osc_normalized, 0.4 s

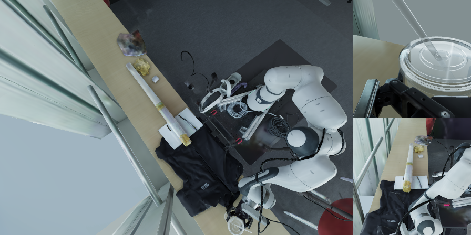R 640 514 91, 88 37 -29, 39 -92 0, 88. Camera 700 -8 1102, -16 -23 -96, -82 57 0

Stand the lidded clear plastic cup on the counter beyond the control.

[-0.048, -0.020, 0.008, 0.000, 0.000, 0.000, -1.00]
